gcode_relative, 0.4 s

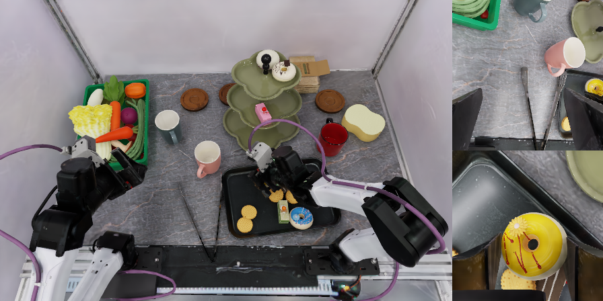R 256 -99 47, 54 52 -66, 77 -63 13, 65. L 176 267 230, 83 -8 -55, 22 -87 45, 92. Camera -167 -26 940, 50 5 -86, 2 -100 -5

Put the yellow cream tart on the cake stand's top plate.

T1 G91 G1 X7.1 Y3.4 Z21.9 A0.7 B-1.2 C-0.4 S50.9
